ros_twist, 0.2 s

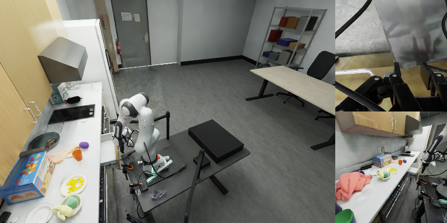R 163 -284 135, 2 -3 -100, 30 95 -2, 33. Camera 318 881 1377, -40 -71 -58, -87 49 0

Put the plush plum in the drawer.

twist: {linear: {x: 0.065, y: 0.069, z: 0.094}, angular: {x: 0.19, y: 0.14, z: -0.05}}
gripper: {position: 0.074}
